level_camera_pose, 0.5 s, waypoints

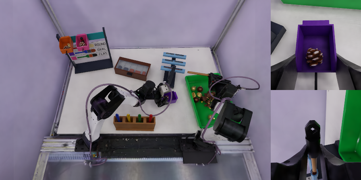R 450 809 537, 21 20 96, -4 98 -20, 22. L 177 915 443, 91 38 17, 20 -2 -98, 66. Camera 973, -2 88 48, 100 3 0
R612702384521520596496598480022 L544729361591538517520498402066

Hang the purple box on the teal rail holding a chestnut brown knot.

R612702384521520596496598480000 L513712403593537499498502400025
